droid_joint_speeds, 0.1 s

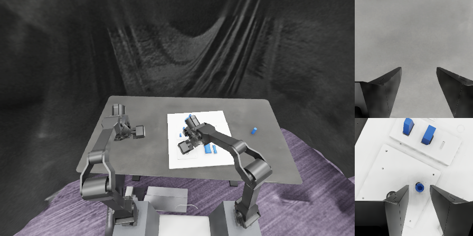R joints 30 105 70 -36 0 0, 348 -45 49, 29 16 -94, 51 -86 0, 29. L joints 7 93 72 -50 0 0, 359 296 119, 33 4 -94, 12 -99 0, 50. Camera -90 22 844, 62 2 -78, 0 -100 -2

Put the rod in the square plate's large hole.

[-0.18, -0.20, 0.29, -0.49, -0.04, -0.17, 0.66, 0.00, 0.00, 0.00, 0.00, 0.00, 0.00, 0.41]
